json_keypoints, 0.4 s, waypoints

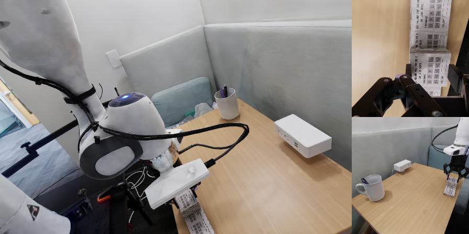R 348 -19 53, 0 1 -100, -100 -1 0, 54. Camera 379 -370 503, 11 87 -49, 87 -32 -37
{"arm": {"points": [347.8, -20.3, 173.3, 384.4, -19.0, 53.3, 310.7, -19.7, 53.4]}}

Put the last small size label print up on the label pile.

{"arm": {"points": [346.7, -20.4, 175.3, 375.5, -19.2, 55.3, 317.5, -19.6, 55.4]}}
